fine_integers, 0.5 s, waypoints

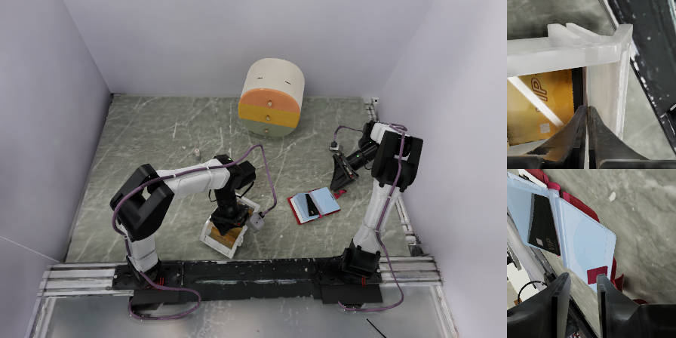R 289 -303 37, -27 74 -61, 20 -58 -79, 23. L 118 77 61, -52 -17 -84, -79 47 40, 1. Camera -175 35 938, 51 -5 -86, -3 -100 4
28888,-30260,3686,-22059,-3751,1934,2340,11802,7701,6121,13738,-21800,-1893,52

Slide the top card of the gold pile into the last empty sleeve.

28882,-30255,3666,-22058,-3774,1939,2398,12694,7047,8582,13768,-22039,-1393,0
